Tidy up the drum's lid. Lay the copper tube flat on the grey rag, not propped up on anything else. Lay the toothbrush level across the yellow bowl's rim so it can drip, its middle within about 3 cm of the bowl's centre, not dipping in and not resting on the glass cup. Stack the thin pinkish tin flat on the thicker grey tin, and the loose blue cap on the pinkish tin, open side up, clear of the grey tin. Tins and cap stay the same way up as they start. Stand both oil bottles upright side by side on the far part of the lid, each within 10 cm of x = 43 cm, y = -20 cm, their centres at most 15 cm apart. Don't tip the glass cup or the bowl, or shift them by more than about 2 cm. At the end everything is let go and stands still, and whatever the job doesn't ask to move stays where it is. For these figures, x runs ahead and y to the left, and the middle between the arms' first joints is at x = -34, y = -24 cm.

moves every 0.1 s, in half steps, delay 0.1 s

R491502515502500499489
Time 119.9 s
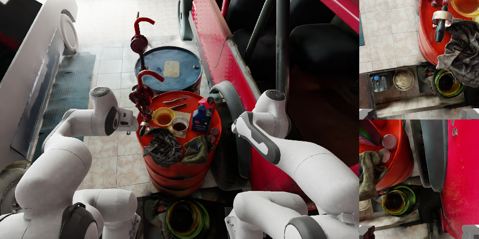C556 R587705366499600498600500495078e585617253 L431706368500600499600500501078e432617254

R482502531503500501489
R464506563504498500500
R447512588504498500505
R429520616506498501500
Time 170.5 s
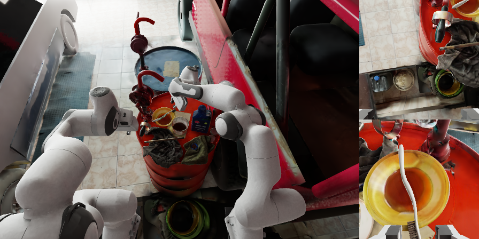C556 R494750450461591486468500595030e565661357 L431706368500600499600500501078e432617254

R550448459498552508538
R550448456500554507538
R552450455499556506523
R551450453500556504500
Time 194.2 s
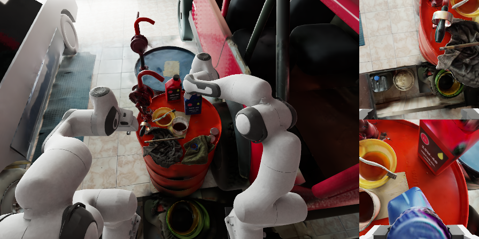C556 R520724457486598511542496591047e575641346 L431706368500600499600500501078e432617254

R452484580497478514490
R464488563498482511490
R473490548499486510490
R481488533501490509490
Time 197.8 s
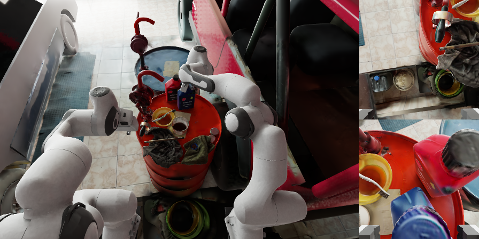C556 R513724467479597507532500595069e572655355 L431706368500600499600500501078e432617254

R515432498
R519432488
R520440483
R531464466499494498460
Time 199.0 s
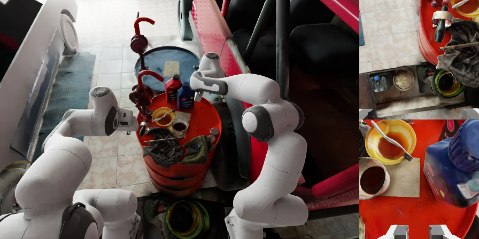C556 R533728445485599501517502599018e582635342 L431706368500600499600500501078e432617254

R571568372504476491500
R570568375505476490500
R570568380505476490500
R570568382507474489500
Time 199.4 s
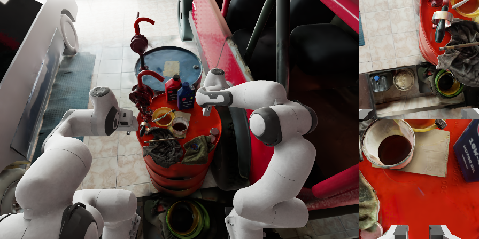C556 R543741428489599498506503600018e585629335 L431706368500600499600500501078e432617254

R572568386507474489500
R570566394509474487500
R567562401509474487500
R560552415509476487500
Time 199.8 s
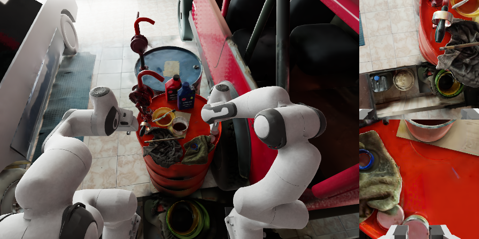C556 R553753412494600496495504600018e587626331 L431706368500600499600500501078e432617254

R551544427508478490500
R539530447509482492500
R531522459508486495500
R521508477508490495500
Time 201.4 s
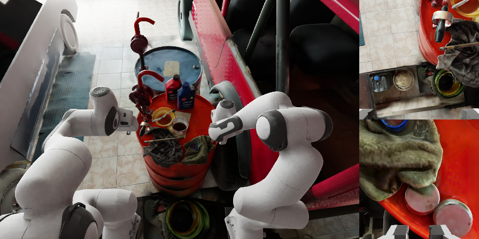C556 R561760400500600500484500599018e587624329 L431706368500600499600500501078e432617254

hold
R488510500500498500500
R479520501
R468536501500494500500
R459552502498494501500
R463562505
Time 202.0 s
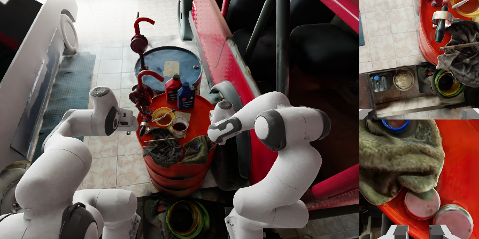C556 R558762400501600501480500598018e586625330 L431706368500600499600500501078e432617254

R469564510499498503500
R480558517
R487550517
R492538517
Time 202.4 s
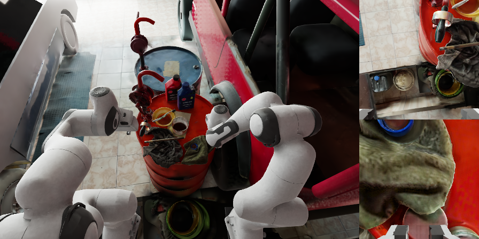C556 R555769399500600501478499597018e584629335 L431706368500600499600500501078e432617254

R494530516
R494522516
R494518516
R493516511
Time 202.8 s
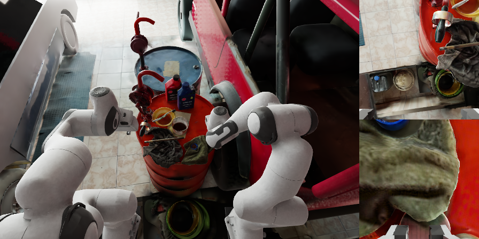C556 R555772399500600500478500597018e584631337 L431706368500600499600500501078e432617254

R495514508
R495514508
R495512508
R495512508
R494512509
R494512509498504501540
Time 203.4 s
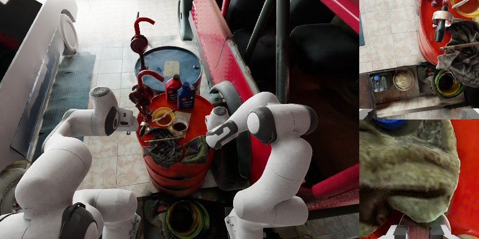C556 R555772399500600501478499597018e584631338 L431706368500600499600500501078e432617254

R495512508498504501540
R495510508498502501531
R495508508500502500509
R497504507
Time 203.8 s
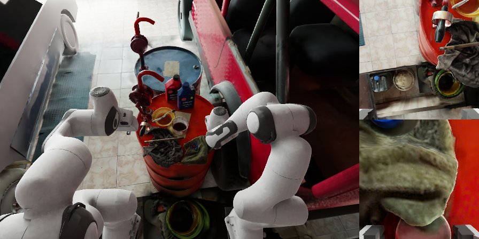C556 R554773400500600500479500598061e584632339 L431706368500600499600500501078e432617254

R498502504
hold
R502502499
R502506499
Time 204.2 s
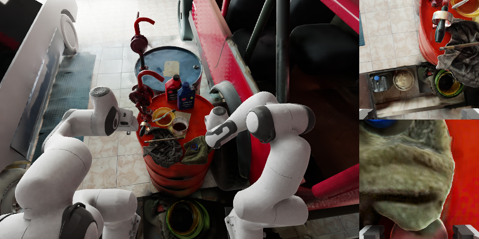C556 R554774400499600500479500598061e584633340 L431706368500600499600500501078e432617254

R502508499
R502510499
R500508500
R500506500
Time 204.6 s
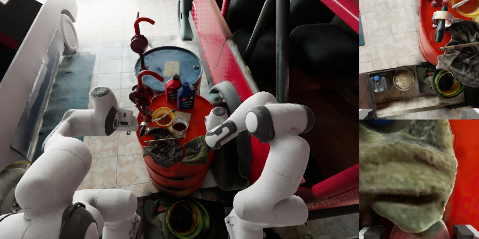C556 R554775400500600500479500598061e584633340 L431706368500600499600500501078e432617254

hold
hold
hold
hold
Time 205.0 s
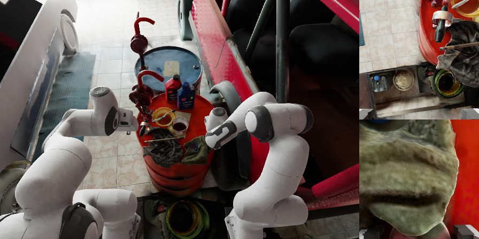C556 R554776400500600500479500598061e584633341 L431706368500600499600500501078e432617254

hold
hold
hold
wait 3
R501500497498500501460
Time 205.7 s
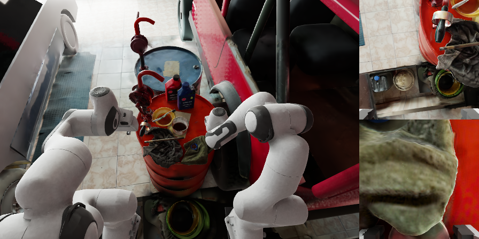C556 R554776400500600500479500598061e584634341 L431706368500600499600500501078e432617254

R501500497498500501460
R501500497498500501460
R501500497500500500460
R501500497500500500460
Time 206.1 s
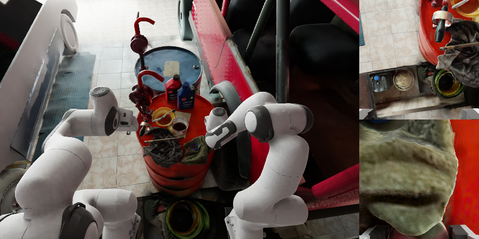C556 R554776400500600500479500598052e584633341 L431706368500600499600500501078e432617254

R503486498
R507472496
R514462496
R519452497
R524452501
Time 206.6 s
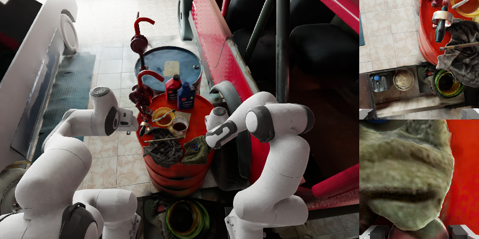C556 R555774401499600501480498598052e585633340 L431706368500600499600500501078e432617254

R529456505497502499490
R523464521494508499490
R515470535494514499490
R509476548494516499490
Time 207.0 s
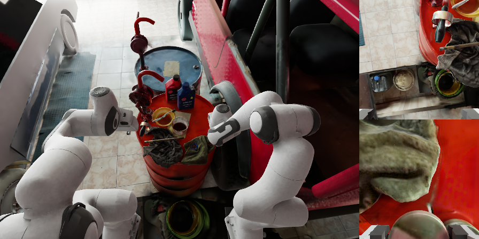C556 R559770404500600502484498599052e586631338 L431706368500600499600500501078e432617254

R505480556496516500490
R503490550496514500490
R502502541494512502490
R500516526494510502490
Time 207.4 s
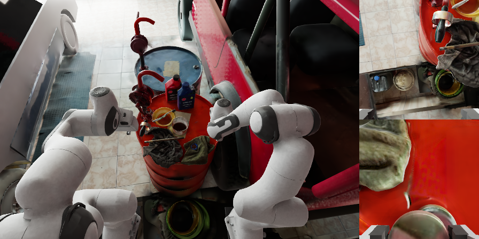C556 R560767411500600503490497599052e587631338 L431706368500600499600500501078e432617254

R500526514494506502490
R500524507496504500490
R499518506
R498510508
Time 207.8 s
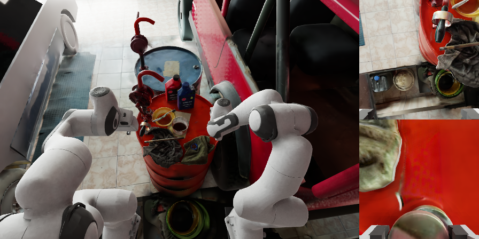C556 R560771412499600501492499600052e587634341 L431706368500600499600500501078e432617254

R496506509
R496502509
R496502509
R496502509
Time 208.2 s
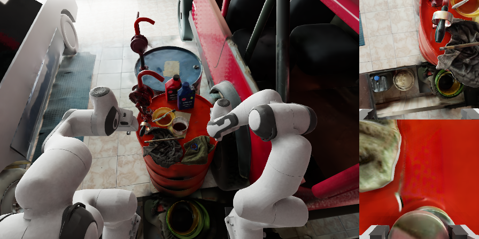C556 R560771412499600500492500600052e587634342 L431706368500600499600500501078e432617254

R496500509
R496500509
R496500509
R497500507
R498500504
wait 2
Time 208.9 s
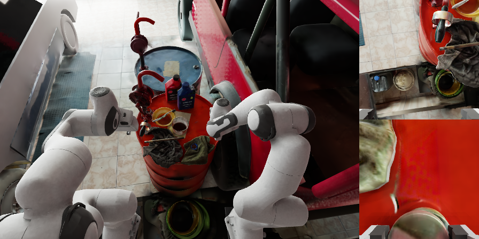C556 R560771413500600501492499600052e587635342 L431706368500600499600500501078e432617254

hold
hold
R499500498497502499514
R499500498497502499511
R499500498497500499511
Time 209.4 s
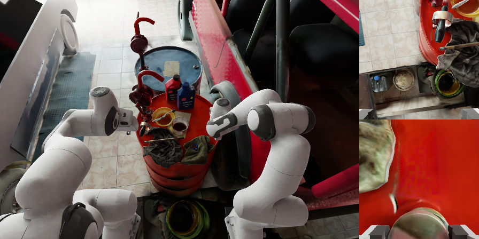C556 R560771413499600501493499600060e586635342 L431706368500600499600500501078e432617254

hold
hold
hold
hold
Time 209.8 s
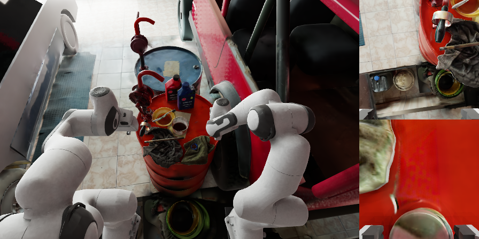C556 R560771413500600500493500600063e586635342 L431706368500600499600500501078e432617254

R500482500
R500464500
R500446500
R498430497
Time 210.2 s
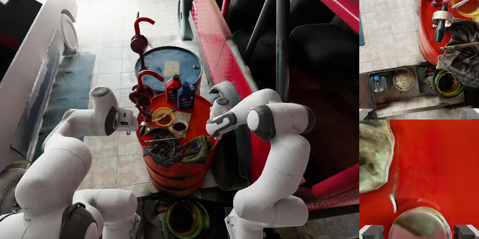C556 R559770414500600499494501600063e586634341 L431706368500600499600500501078e432617254

R491430486501500502500
R487438475
R468454449500504500492
R451468427500508500492
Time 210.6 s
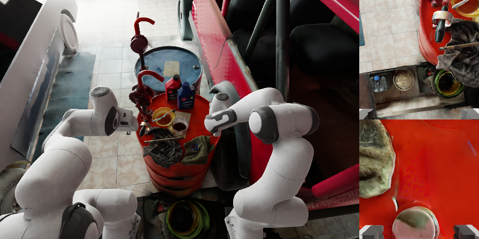C556 R556762414499600500495500600054e585630337 L431706368500600499600500501078e432617254

R427478404500514500500
R408484388502518499500
R401486385503520498500
R403486389504520500500
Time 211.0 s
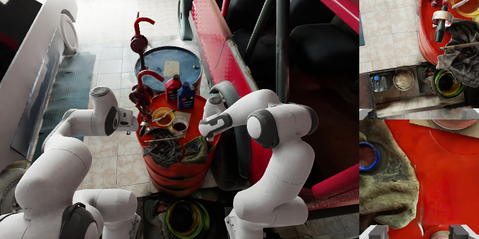C556 R543761401500600497503503600054e580627332 L431706368500600499600500501078e432617254

R419486402506520501500
R435488416506518501500
R455488434506514501500
R467490448506512501500
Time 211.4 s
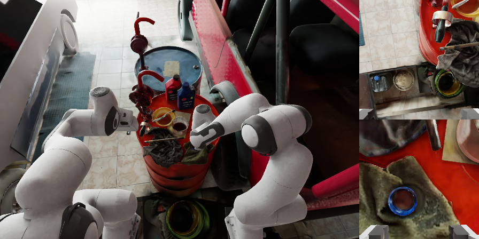C556 R529761389501600497511503599054e574624328 L431706368500600499600500501078e432617254

R485490465507508503500
R495490477507506503500
R505492485507504503500
R507492489507502503500
